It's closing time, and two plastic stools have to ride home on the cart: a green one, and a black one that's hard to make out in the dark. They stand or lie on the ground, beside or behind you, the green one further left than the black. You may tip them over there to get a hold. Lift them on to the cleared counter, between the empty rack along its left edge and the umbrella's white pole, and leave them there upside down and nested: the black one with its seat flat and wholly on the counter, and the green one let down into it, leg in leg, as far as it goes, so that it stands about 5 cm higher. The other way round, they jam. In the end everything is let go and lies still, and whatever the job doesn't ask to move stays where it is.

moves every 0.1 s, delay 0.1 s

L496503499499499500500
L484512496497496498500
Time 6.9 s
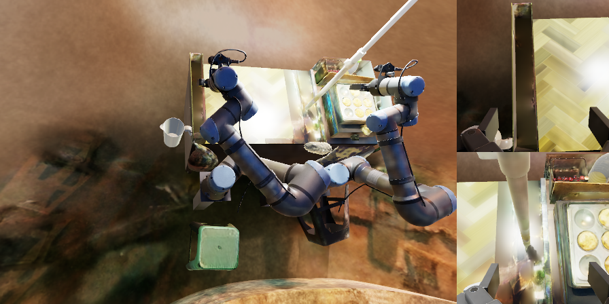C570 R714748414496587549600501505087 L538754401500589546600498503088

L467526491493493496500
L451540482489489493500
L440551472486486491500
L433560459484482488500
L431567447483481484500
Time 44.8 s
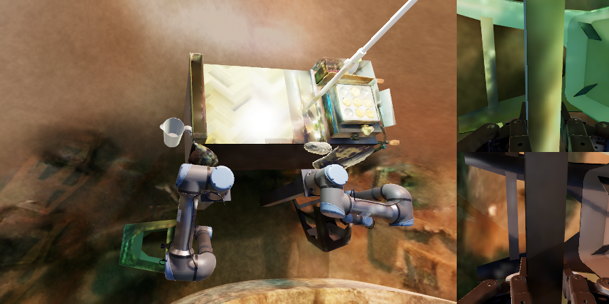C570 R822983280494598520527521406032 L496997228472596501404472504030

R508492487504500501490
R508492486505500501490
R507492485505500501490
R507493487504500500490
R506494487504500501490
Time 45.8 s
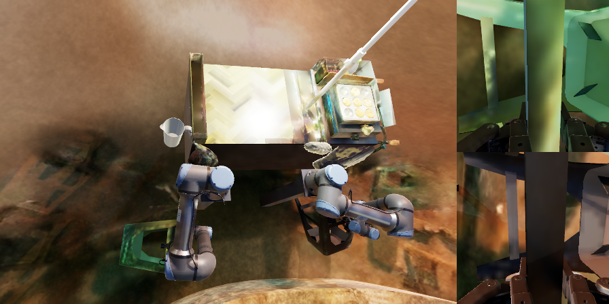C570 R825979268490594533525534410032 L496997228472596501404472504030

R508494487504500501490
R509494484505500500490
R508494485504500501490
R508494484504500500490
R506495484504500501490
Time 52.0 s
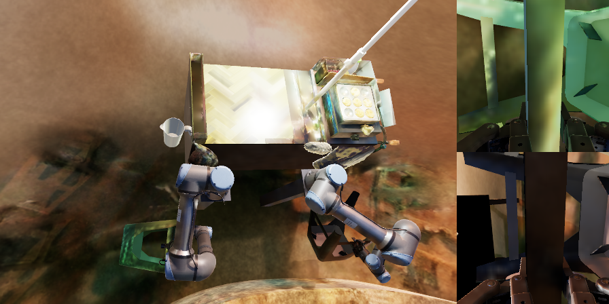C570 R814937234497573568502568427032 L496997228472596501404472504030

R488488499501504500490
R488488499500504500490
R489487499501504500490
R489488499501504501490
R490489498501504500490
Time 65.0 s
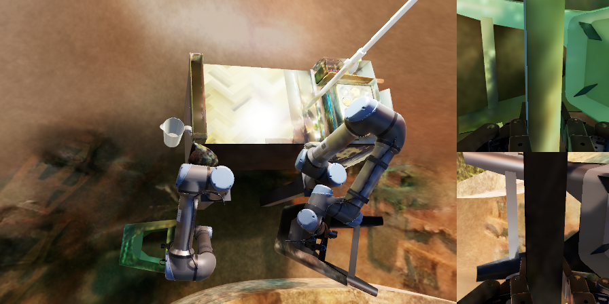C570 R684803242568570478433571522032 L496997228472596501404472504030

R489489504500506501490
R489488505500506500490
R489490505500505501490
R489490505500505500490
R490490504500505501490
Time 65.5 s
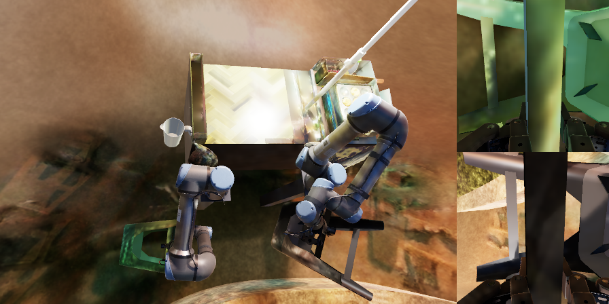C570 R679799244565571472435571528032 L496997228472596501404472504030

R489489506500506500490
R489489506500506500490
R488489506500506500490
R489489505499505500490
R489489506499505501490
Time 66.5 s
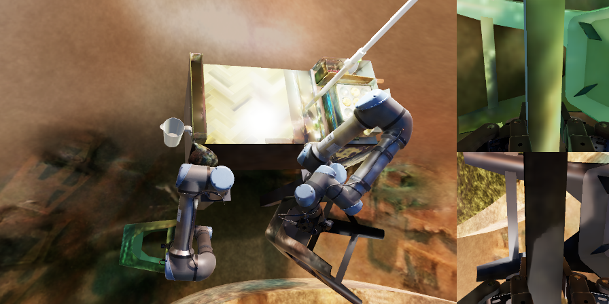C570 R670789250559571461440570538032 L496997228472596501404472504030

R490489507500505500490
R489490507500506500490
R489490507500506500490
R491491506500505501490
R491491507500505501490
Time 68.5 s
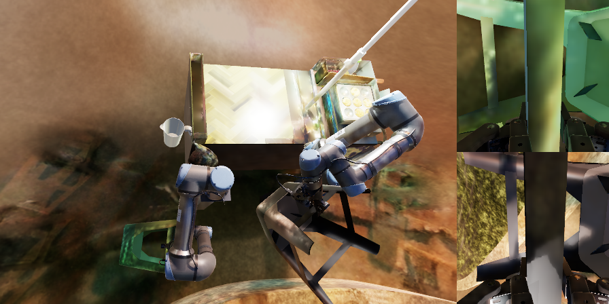C570 R654772266540572443455569556032 L496997228472596501404472504030

R494492508500505500490
R494491509500505500490
R492490511500506500490
R493490510500506500490
R492490510500506500490
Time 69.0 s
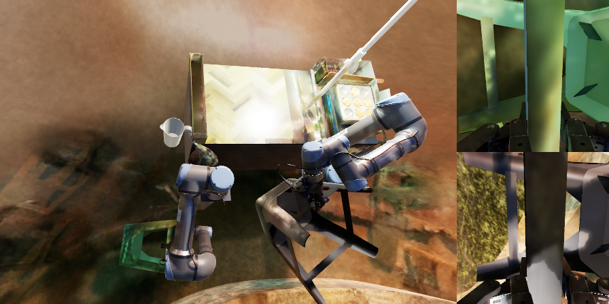C570 R651768270535572440460569560032 L496997228472596501404472504030

R492489510500506500490
R492489511500506501490
R495493507500504500490
R495494508500504500490
R495493509500505500490
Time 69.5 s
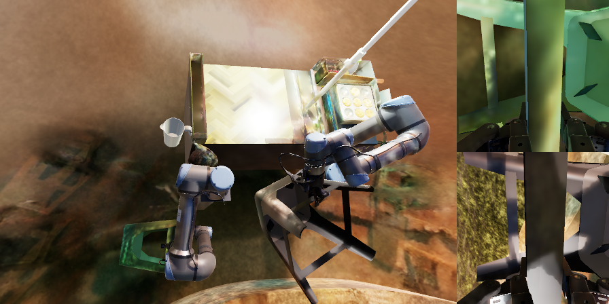C570 R649764275530572437465569563032 L496997228472596501404472504030

R494490512500507500490
R494490512500507500490
R494490512500506500490
R494490511500506501490
R494490511500506500490
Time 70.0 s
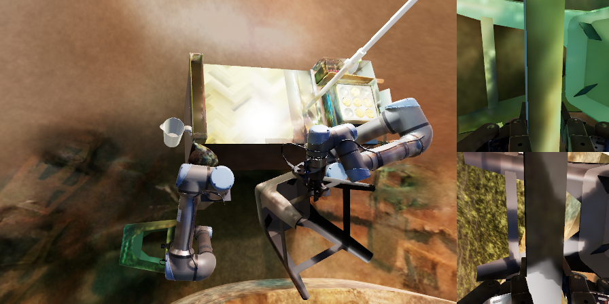C570 R646760280523572435471569566032 L496997228472596501404472504030

R496494508501504500490
R496493508501504500490
R496493509501505500490
R495490513500507500490
R496491513500506500490
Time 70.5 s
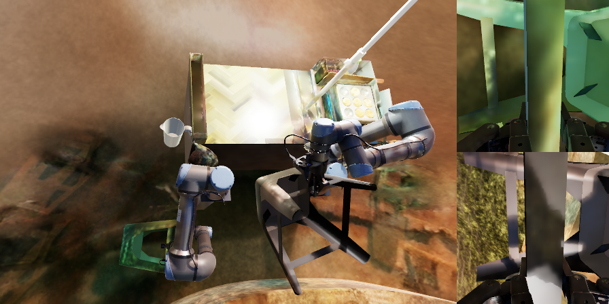C570 R645756285518573434477569569032 L496997228472596501404472504030

R496490513500506501490
R496490512500506501490
R495490513501506500490
R496491513501506500490
R496491514501506500490
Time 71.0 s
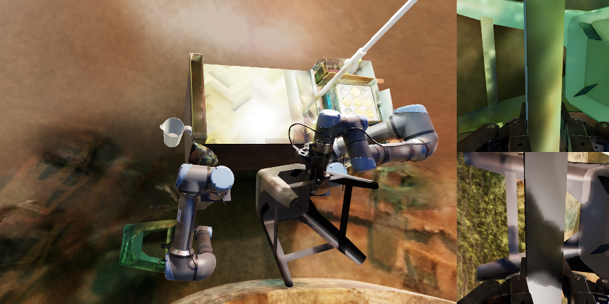C570 R643752291511573433483568571032 L496997228472596501404472504030

R497492514501507500490
R497491514501507500490
R497491513501507500490
R496490513500506500490
R497491513500506500490
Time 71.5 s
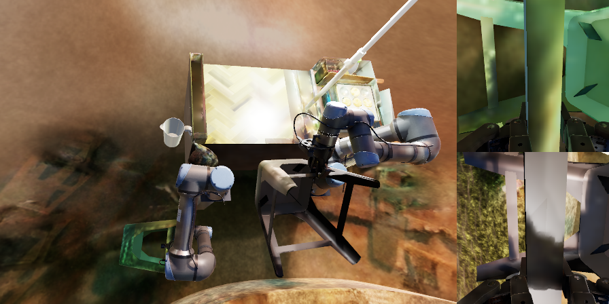C570 R642748297504574433491567573032 L496997228472596501404472504030

R497491513501506500490
R498491513501506501490
R497490514501506501490
R498491514501506500490
R498491514501506500490
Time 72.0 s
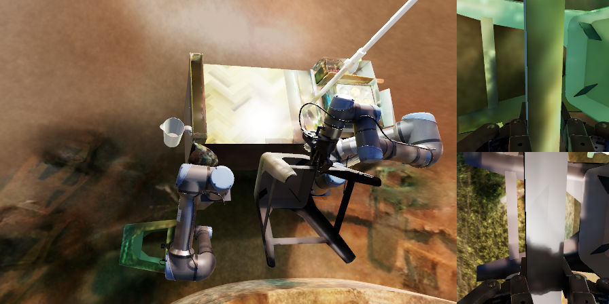C570 R642744303497575433497567575032 L496997228472596501404472504030

R498492514501507500490
R497492513501506500490
R498491513501506500490
R498491513501506500490
R499492514501507500490
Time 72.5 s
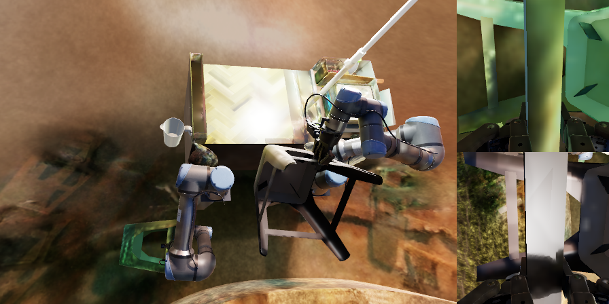C570 R641740309491576435504565575032 L496997228472596501404472504030

R499491514501507500490
R499491514502507500490
R499491514502507500490
R499494511501506500490
R499493511500506500490
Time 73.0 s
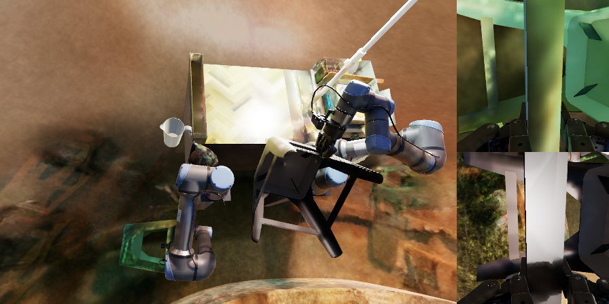C570 R641736315484577438513564576032 L496997228472596501404472504030

R499493512501506500490
R500491514501507500490
R500492515501508499490
R500492515501508499490
R499493513501507500490
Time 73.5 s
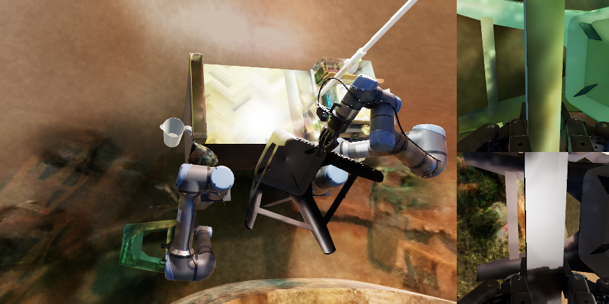C570 R642733321478578441521563575032 L496997228472596501404472504030

R499494513501507500490
R499493514501508500490
R500492515501509499490
R500493516501509499490
R500493515501509499490
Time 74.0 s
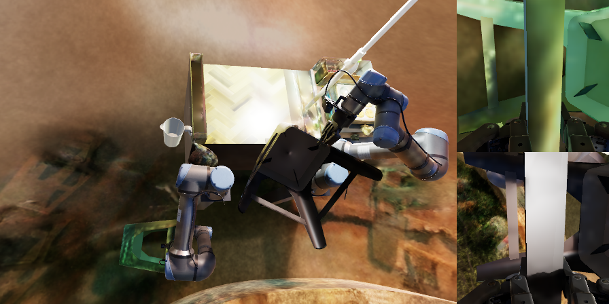C570 R642730327471579445530562573032 L496997228472596501404472504030

R499494516501509500490
R498494516501509500490
R498494517501510500490
R499494517501510499490
R499496514501508499490
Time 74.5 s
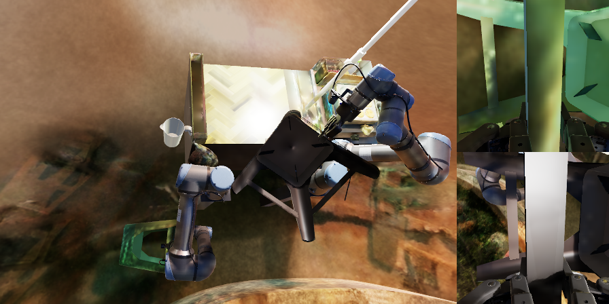C570 R643727334464580451541561568032 L496997228472596501404472504030

R498496514501508499490
R497497515501509499490
R497497517501510499490
R497497517501510499490
R497497513501507499490
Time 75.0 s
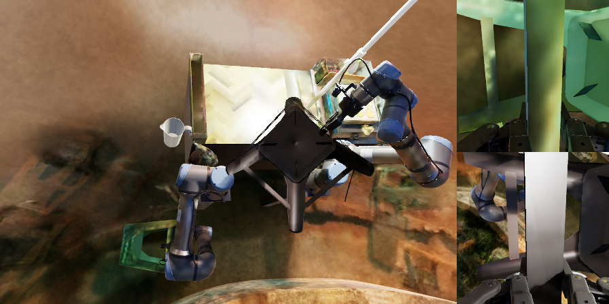C570 R642725341459581457552559562032 L496997228472596501404472504030

R497498512500507499490
R497499512500507499490
R497499514500508499490
R497499513501507499490
R498499511501506500490
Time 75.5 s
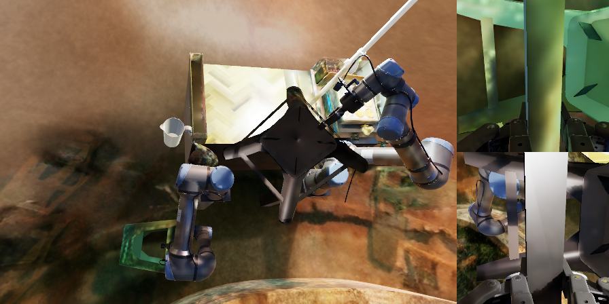C570 R642725346456582463559558556032 L496997228472596501404472504030

R498499510501506500490
R498499508500505500490
R498500508500505499490
R498500507500504499490
R498500508501504499490
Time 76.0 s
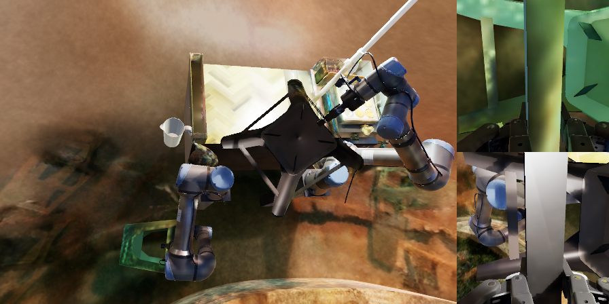C570 R642724350453582467564557551032 L496997228472596501404472504030

R497499507500503500490
R497499507500503500490
R498499505500503500490
R498499505
R498500505501503500490
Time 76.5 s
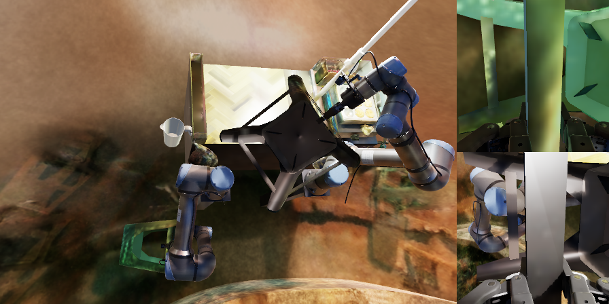C570 R641724352452582469567557548032 L496997228472596501404472504030

R498500504
R498500504500503500490
R499501503
R499501504
R498501504500502500490
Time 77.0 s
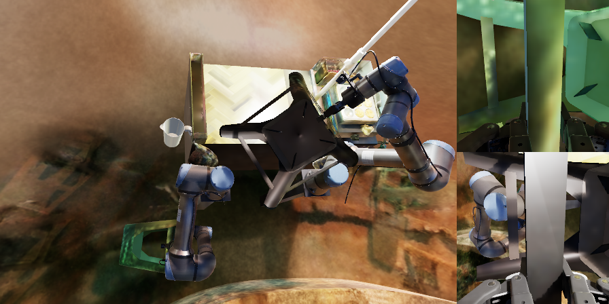C570 R641724354451582471568557546032 L496997228472596501404472504030

R498501504
R498500504
R499501503500501499490
R498501503500502499490
R498500504
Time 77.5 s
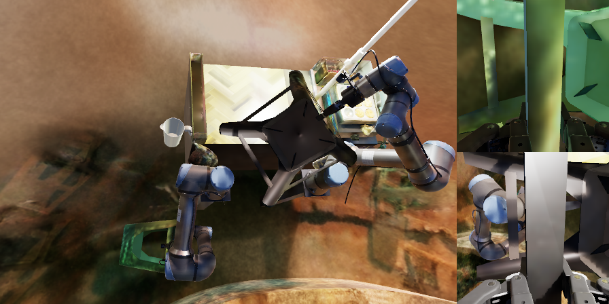C570 R641724355451583472570556544032 L496997228472596501404472504030

R498499504500502500490
R499500503
hold
hold
hold
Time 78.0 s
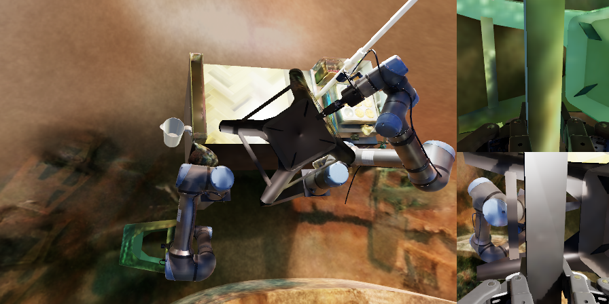C570 R641724356451583473571556543032 L496997228472596501404472504030

hold
R498500506501503500490 L496497501500500498490
R498500510501506499490 L492493501500500496490
R497500514500508499490 L488489501500500495490
R498501514500509499490 L487488499500500496490
R497499514500509500490 L487488499500500496490
R498500510500506499490 L491491499
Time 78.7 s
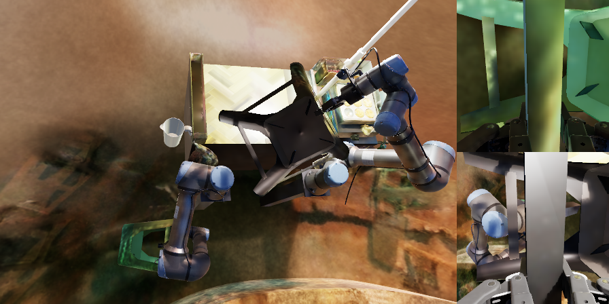C570 R640724361449583479575555536032 L492994229478598501403478504030

R498500508500505499490 L491492499500500497490
R498500508500505499490 L489491499500500497490
R498499510500506500490 L486489498500500495490
R499500509500505500490 L486489499500500496490
R498500510500506500490 L486490498500500495490
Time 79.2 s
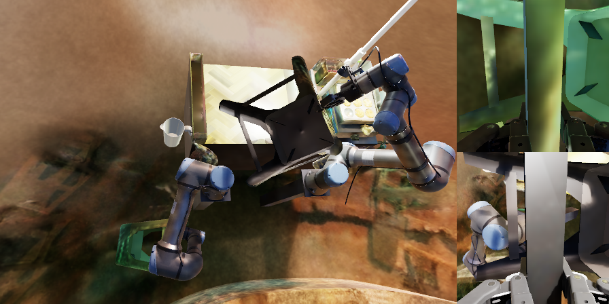C570 R639724365448584483579555529032 L488990229484599501401484504030

R498501510500506499490 L486490499499500496490
R498501510500506499490 L486490498499500496490
R499501508500504499490 L489491499499500497490
R498499508500505500490 L488491499500500496490
R498500508500505500490 L487492499500500496490
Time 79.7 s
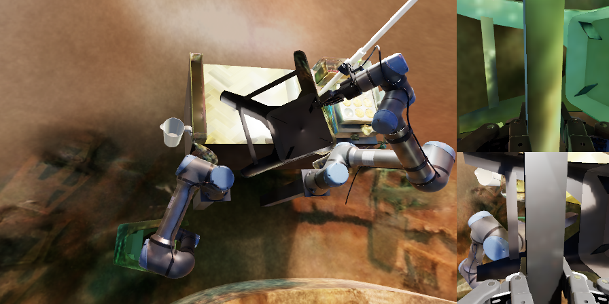C570 R639724369447584488581554522032 L482987229490600501401490504030

R498499510500506500490 L485491498500500496490
R498501510500505499490 L485492498500500496490
R498501510500506499490 L484491499500500496490
R498499509500506500490 L484491499500500496490
R498499509500506500490 L484491499499500496490
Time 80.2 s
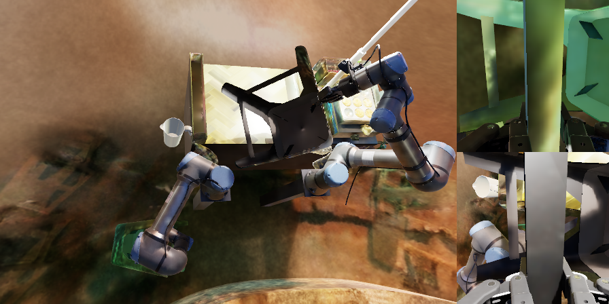C570 R638724373447585493583553514032 L476983230497600501400497504030

R498500508500505500490 L486492498499500496490
R498501509500505499490 L485492498499500496490
R498501509500505500490 L485493498500500496490
R498501510500506499490 L484493498500500496490
R498500510500506500490 L484493498500500496490
